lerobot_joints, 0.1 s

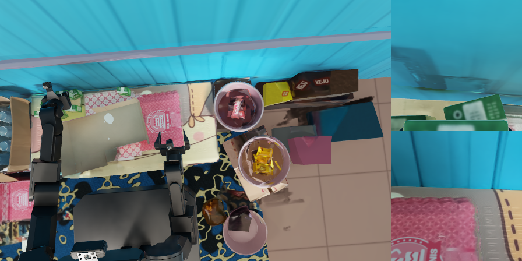R joints 1 6 -1 -114 -5 0 43, 447 -227 171, 94 1 -34, 2 -100 3, 99. L joints 44 -15 -23 59 24 16 -57, 664 260 133, 66 6 -75, 8 -100 -1, 48. Camera 342 -328 1377, 9 0 -100, -8 -100 -1
{"right_j1.pos": 0.9, "right_j2.pos": 6.1, "right_j3.pos": -0.9, "right_j4.pos": -113.6, "right_j5.pos": -4.8, "right_j6.pos": -0.1, "right_j7.pos": 42.6, "right_grip.pos": 99, "left_j1.pos": 44.0, "left_j2.pos": -15.3, "left_j3.pos": -23.2, "left_j4.pos": 59.5, "left_j5.pos": 24.4, "left_j6.pos": 15.6, "left_j7.pos": -56.7, "left_grip.pos": 48}

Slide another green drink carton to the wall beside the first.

{"right_j1.pos": 0.9, "right_j2.pos": 6.1, "right_j3.pos": -0.9, "right_j4.pos": -113.6, "right_j5.pos": -4.8, "right_j6.pos": -0.1, "right_j7.pos": 42.6, "right_grip.pos": 99, "left_j1.pos": 44.9, "left_j2.pos": -11.8, "left_j3.pos": -25.1, "left_j4.pos": 60.3, "left_j5.pos": 22.9, "left_j6.pos": 17.1, "left_j7.pos": -57.4, "left_grip.pos": 42}
